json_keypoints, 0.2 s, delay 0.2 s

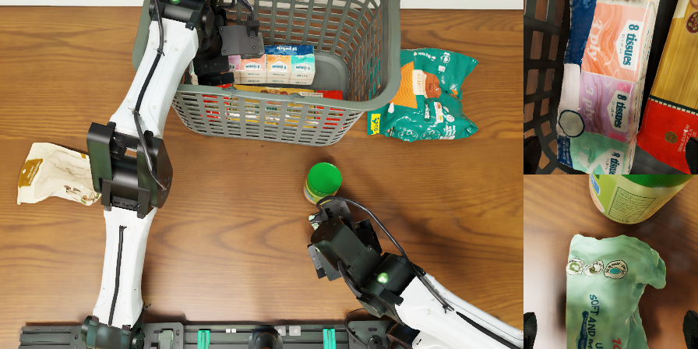R 188 -137 47, 51 6 -86, 37 -92 16, 86. L 538 86 130, 31 -21 -93, -95 -12 -29, 91. Camera 19 32 902, 33 -3 -94, -1 -100 3
{"right": {"points": [126.6, -144.3, 149.6, 168.1, -89.0, 38.1, 207.3, -185.9, 54.9]}, "left": {"points": [500.8, 111.3, 241.5, 485.1, 79.7, 114.2, 590.2, 92.8, 146.0]}}

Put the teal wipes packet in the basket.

{"right": {"points": [130.1, -146.9, 126.8, 166.2, -96.1, 12.4, 207.9, -186.9, 30.2]}, "left": {"points": [444.9, 152.8, 409.1, 471.0, 87.0, 295.3, 554.2, 164.3, 332.3]}}
